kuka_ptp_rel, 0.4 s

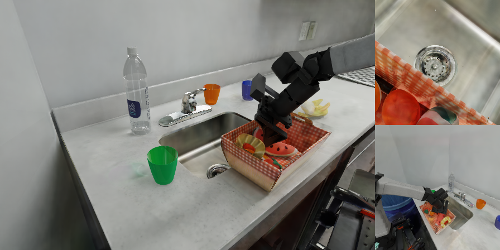R joints -10 97 68 -32 -16 -45, 381 -50 63, 49 20 -85, 58 -80 15, 70. Camera 87 469 418, 69 -51 -50, -59 -81 1

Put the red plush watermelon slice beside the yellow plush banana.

PTP_REL {A1 -0.06, A2 1.08, A3 -1.27, A4 2.23, A5 -0.09, A6 -0.07}
GRIP(69.3)
